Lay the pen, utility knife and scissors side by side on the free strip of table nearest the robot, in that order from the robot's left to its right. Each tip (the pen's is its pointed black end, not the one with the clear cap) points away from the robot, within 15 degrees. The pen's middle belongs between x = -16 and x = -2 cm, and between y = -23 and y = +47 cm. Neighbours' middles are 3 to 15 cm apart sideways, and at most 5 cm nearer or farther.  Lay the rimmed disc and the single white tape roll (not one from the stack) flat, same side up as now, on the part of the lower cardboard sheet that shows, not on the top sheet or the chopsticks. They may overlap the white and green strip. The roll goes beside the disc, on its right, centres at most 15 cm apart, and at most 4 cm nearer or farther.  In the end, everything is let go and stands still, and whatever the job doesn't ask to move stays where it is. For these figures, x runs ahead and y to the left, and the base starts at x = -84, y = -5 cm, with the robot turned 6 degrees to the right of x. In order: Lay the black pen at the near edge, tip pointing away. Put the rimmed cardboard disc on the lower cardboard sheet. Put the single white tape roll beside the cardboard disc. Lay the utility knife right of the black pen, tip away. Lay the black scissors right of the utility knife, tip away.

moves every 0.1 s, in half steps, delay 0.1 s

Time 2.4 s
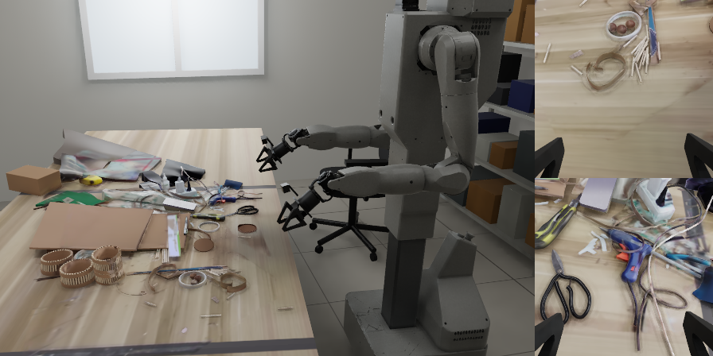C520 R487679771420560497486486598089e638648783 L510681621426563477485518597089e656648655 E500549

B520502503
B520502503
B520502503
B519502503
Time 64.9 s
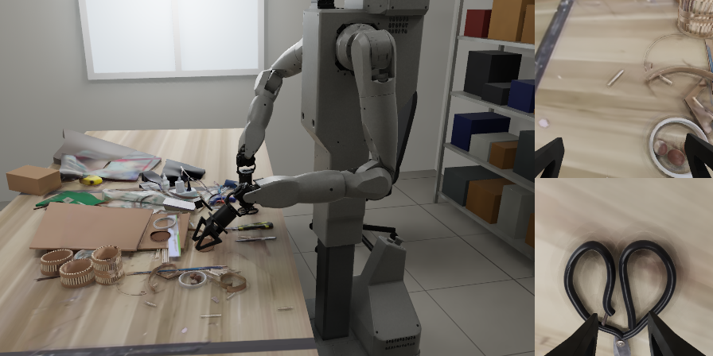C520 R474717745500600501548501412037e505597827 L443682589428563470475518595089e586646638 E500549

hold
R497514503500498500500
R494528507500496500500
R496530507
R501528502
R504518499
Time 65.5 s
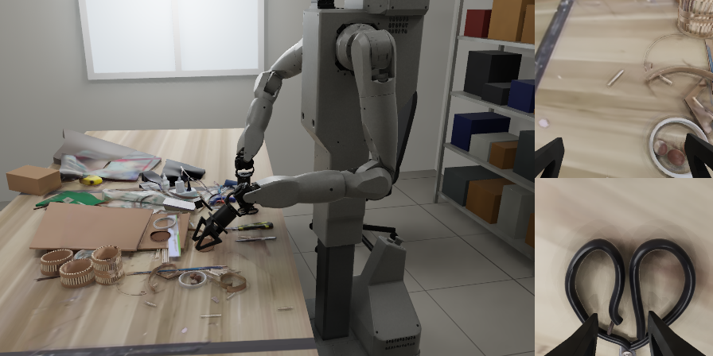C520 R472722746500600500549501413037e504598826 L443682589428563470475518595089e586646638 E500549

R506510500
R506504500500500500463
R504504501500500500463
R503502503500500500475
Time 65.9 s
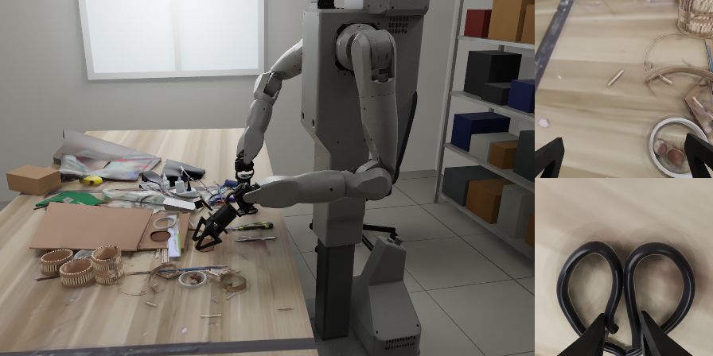C520 R472723746500600500550501413026e504599825 L443682589428563470475518595089e586646638 E500549

R505502503500500500475
R505498503500500500475
R505494503
R504494501
R504496501
R504496501
R504496501
R504498501
R504498501
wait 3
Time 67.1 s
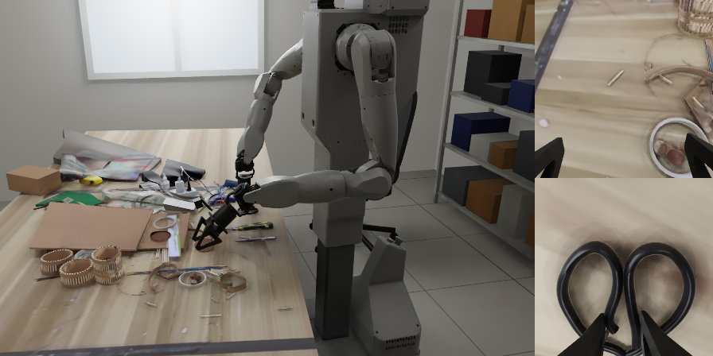C520 R473723746500600500550500413026e504599826 L443682589428563470475518595089e586646638 E500549

hold
R500482500
R500466500
R506434485500514500490
R506410470500526500490
R521432427498534501490
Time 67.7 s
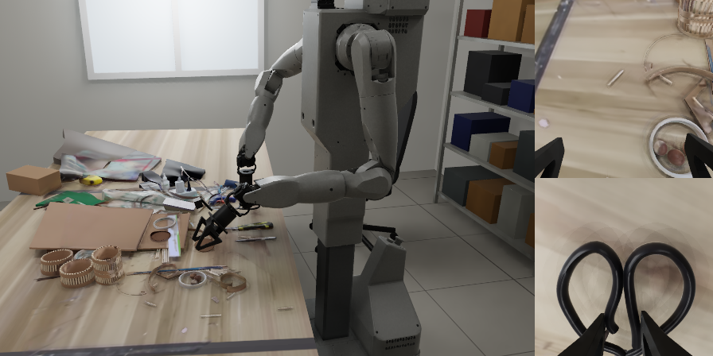C520 R474712744500600501541501409026e505598826 L443682589428563470475518595089e586646638 E500549

R539472403498536500490
R547524405497530497490
R547554423495524495490
R524562465499518498490
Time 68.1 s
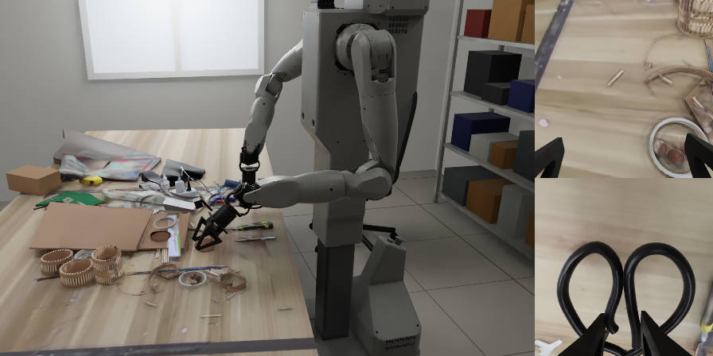C520 R481712727500600498519499402026e506604822 L443682589428563470475518595089e586646638 E500549

R503558495502510500490e519536474
R495540505e514522485
R500526500
R505512497500500498514
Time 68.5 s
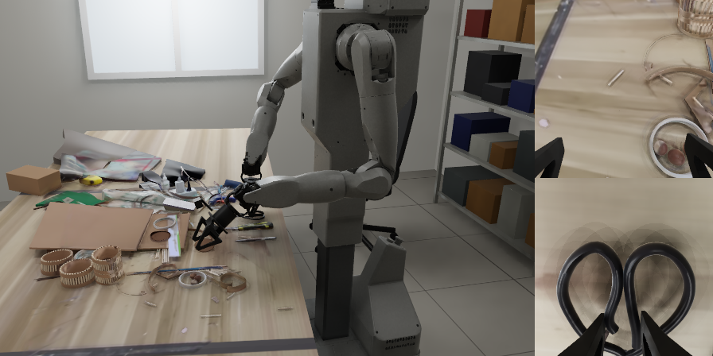C520 R480722729500600501514501401026e508610817 L443682589428563470475518595089e586646638 E500549

R500504492498500500510
R497500495498500500508
hold
hold
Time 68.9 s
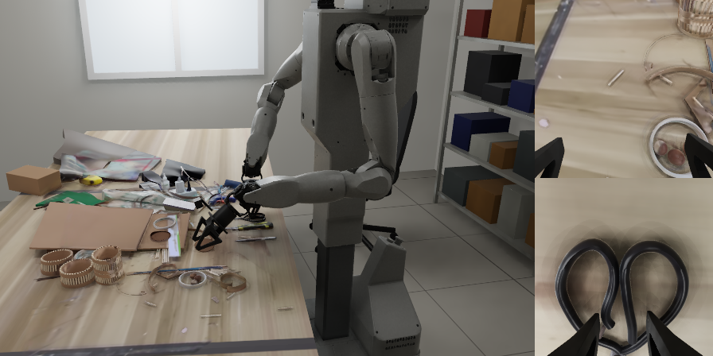C520 R481722727500600500514500401034e508610817 L443682589428563470475518595089e586646638 E500549

hold
R498482500
R500466498
R498426501
R493394513
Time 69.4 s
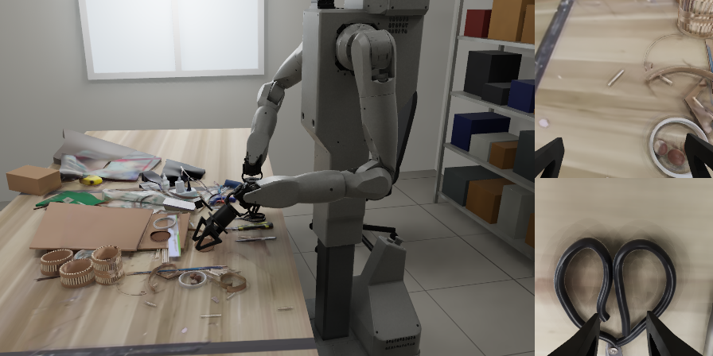C520 R483716726501600500514500401034e507607820 L443682589428563470475518595089e586646638 E500549

R473376541
R461378564
R471424557
R470444569
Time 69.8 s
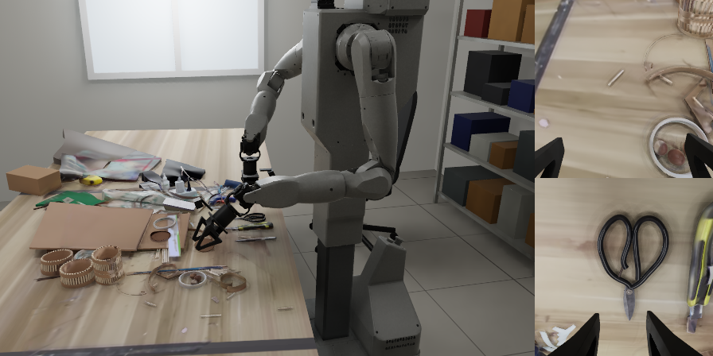C520 R477694735499600499513499401034e507596830 L443682589428563470475518595089e586646638 E500549

R485466544
R480454563
R477462550
R472458553
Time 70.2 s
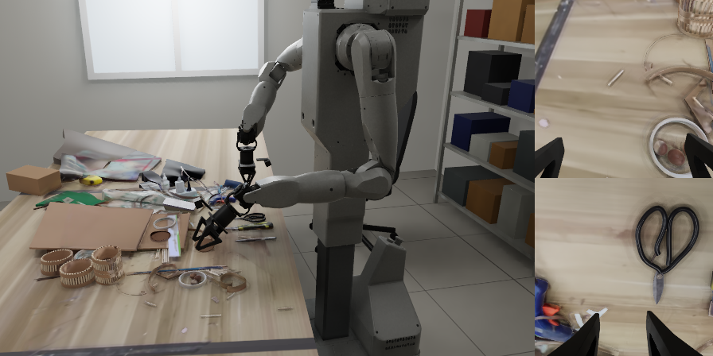C520 R474687745500600500514500401034e510586837 L443682589428563470475518595089e586646638 E500549

R471456563
R479462548
R479472540
R489486518
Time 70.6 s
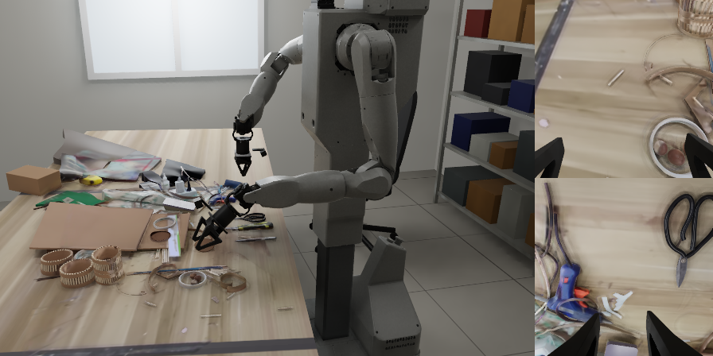C520 R470681755499600501513501401034e512578842 L443682589428563470475518595089e586646638 E500549

R500492500
R503496497
R500496498
hold
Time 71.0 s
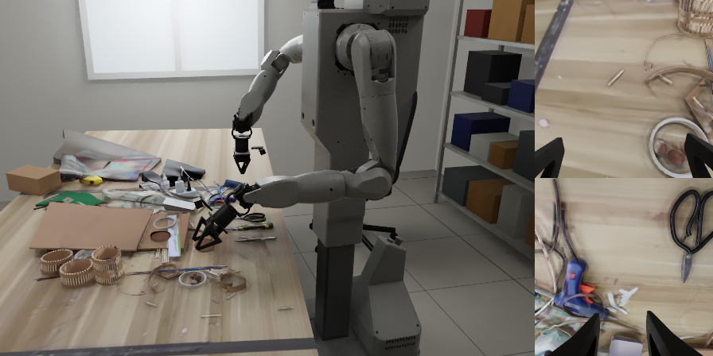C520 R470681755499600500513500401034e512577843 L443682589428563470475518595089e586646638 E500549

hold
hold
hold
hold
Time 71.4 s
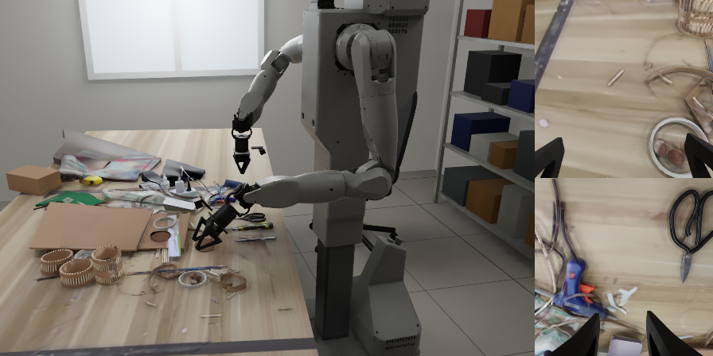C520 R470680755500600500513500401034e512577843 L443682589428563470475518595089e586646638 E500549

hold
hold
hold
hold
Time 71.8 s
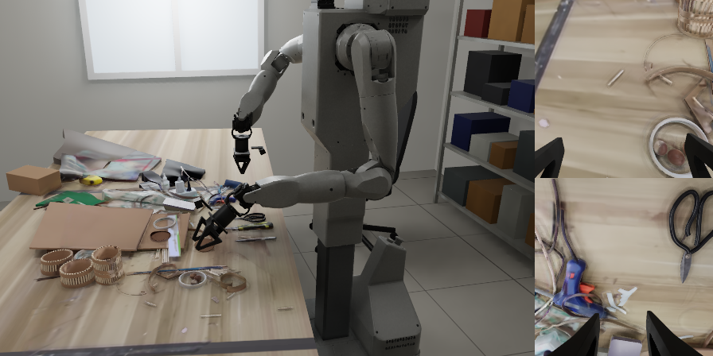C520 R470680755500600500513500401034e512577843 L443682589428563470475518595089e586646638 E500549

hold
hold
hold
hold
